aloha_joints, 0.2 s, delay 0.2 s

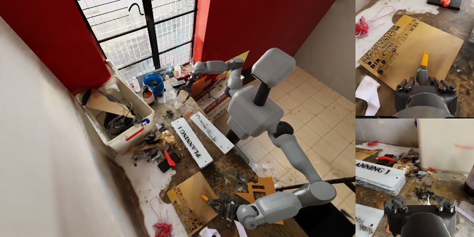R joints 42 -55 -65 123 55 -34 -50, 296 -469 141, 76 27 -60, 35 -94 1, 89. L joints 129 27 -84 -82 -55 29 50, 548 321 45, 25 -42 -87, -85 -52 0, 38. Camera 762 227 1193, -27 -44 -86, -85 53 0
[2.246, 0.477, -1.460, -1.435, -0.964, 0.500, 0.868, 0.42, 0.727, -0.953, -1.126, 2.143, 0.954, -0.589, -0.876, 1.00]

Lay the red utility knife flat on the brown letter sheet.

[2.269, 0.483, -1.457, -1.429, -0.967, 0.484, 0.850, 0.23, 0.727, -0.953, -1.126, 2.143, 0.954, -0.589, -0.876, 1.00]
